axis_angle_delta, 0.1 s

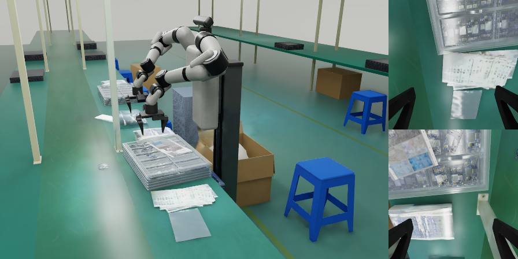R 340 -187 280, -2 -1 -100, 100 -1 -2, 89. L 348 177 285, -1 0 -100, -100 0 1, 89. Base. Camera 666 1683 853, -31 -89 -34, -95 32 0

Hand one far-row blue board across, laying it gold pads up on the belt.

base: 1.0 0.1 0.0
